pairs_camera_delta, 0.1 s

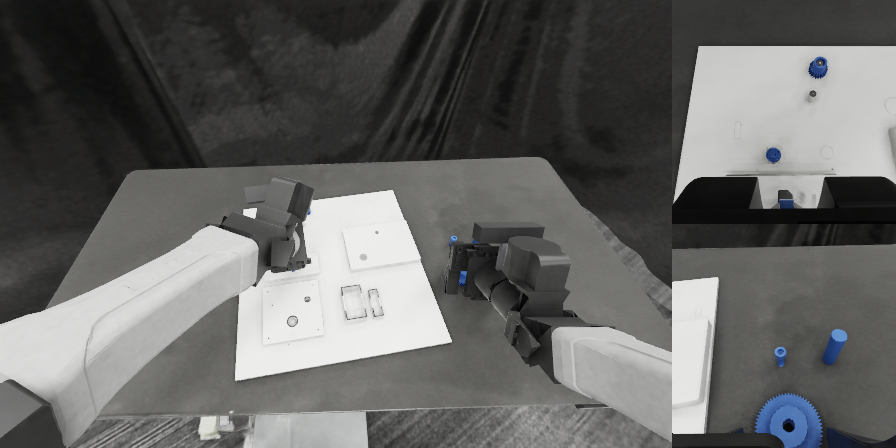R 262 100 571, 2 -32 95, 100 -1 -3, 72. L -91 78 577, -7 2 100, 99 -14 7, 9. Camera 544, -2 -61 -79

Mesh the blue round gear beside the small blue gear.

R: position x=+3 y=-7 z=+6 rotation rx=+1.0 ry=+0.3 rz=+0.4 grip=-1 | L: position x=-1 y=+1 z=+3 rotation rx=-0.6 ry=-0.1 rz=+0.1 grip=-9
